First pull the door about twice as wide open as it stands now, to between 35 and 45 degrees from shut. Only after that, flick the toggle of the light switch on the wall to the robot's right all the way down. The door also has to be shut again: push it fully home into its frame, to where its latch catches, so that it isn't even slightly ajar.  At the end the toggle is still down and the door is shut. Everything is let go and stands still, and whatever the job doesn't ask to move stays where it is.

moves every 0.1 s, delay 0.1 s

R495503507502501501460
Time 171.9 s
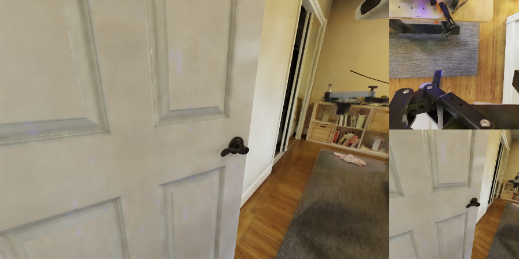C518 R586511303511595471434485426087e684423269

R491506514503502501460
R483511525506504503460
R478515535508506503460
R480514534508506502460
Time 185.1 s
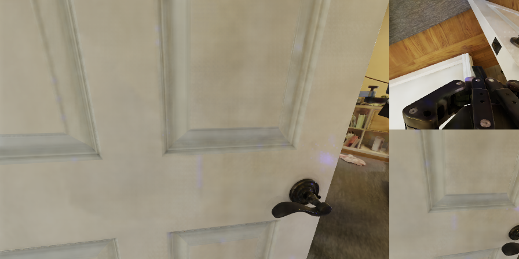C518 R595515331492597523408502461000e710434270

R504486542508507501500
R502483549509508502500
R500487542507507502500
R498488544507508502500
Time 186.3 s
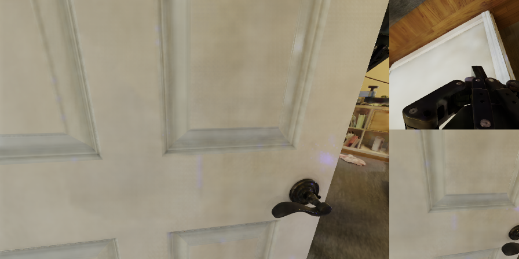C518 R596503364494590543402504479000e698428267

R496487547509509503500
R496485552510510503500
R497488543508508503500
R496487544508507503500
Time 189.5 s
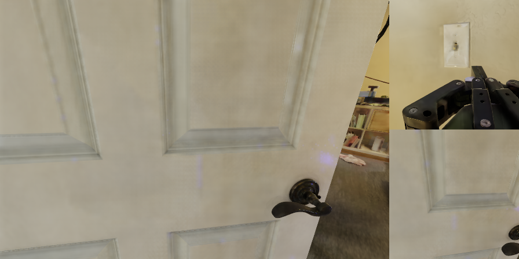C518 R587441464463526589408500461000e656423310

R497504501
R498503501
hold
hold
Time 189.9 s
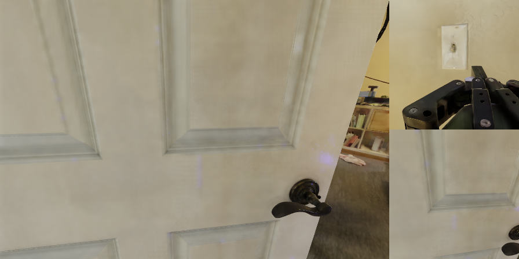C518 R587443464462526589408500460000e656424311

hold
hold
hold
hold
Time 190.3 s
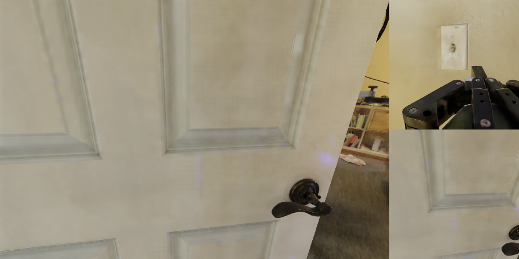C518 R586442464462526589408500460000e656424311

hold
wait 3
R499500506501500501500
R497501513
R493501528503500502500
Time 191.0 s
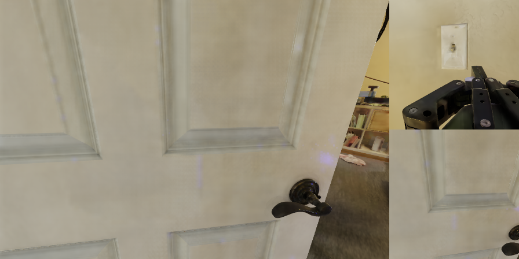C518 R586442464461526589408500460000e656424312

R489501541505500502500
R488501537505500502500
R484502542506499501500
R481501545506499501500
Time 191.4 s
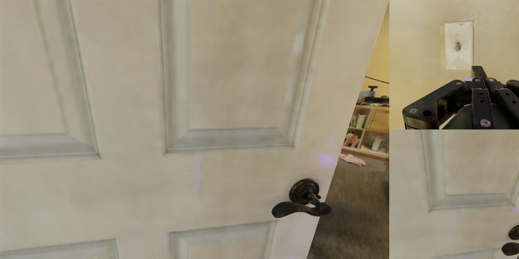C518 R586443472462523589408499461000e653427318

R481498549507499502500
R482498554508499502500
R482498557508499502500
R481499557508499503500
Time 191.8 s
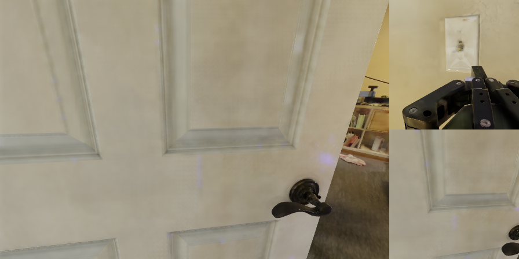C518 R583444484461519590408499461000e649434329

R481498555508499503500
R482498550508499503500
R483497544507499502500
R485497537506500501500
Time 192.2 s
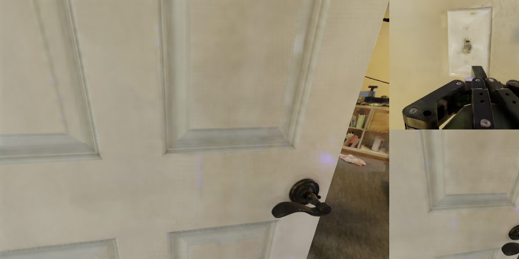C518 R579445497460512591408499460000e647445342

R488497529504500501500
R489497524503500501500
R489498520
R491499517502501500500
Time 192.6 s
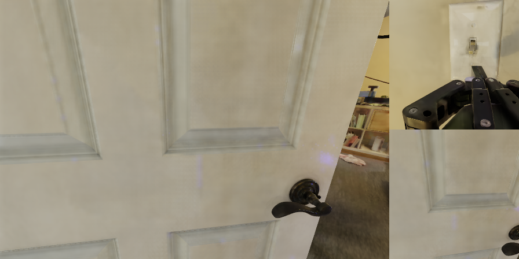C518 R577444504459508591409498459000e647455351

R491501516
R491502514502501499500
R490502513
R490503512
